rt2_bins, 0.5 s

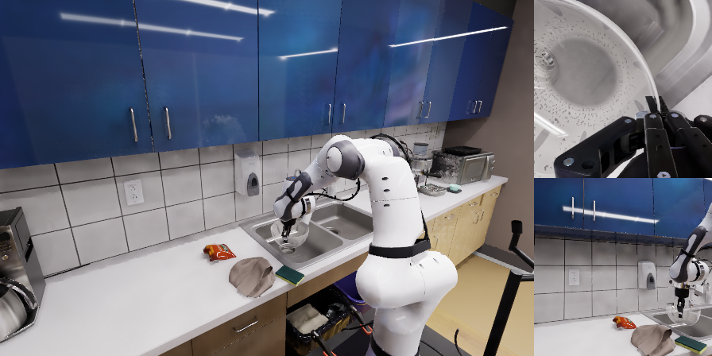R 621 -125 86, 18 -5 -98, -61 78 -15, 3. Camera -242 581 758, 79 -54 -30, -57 -82 0

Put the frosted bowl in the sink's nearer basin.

0 126 61 69 128 128 126 255
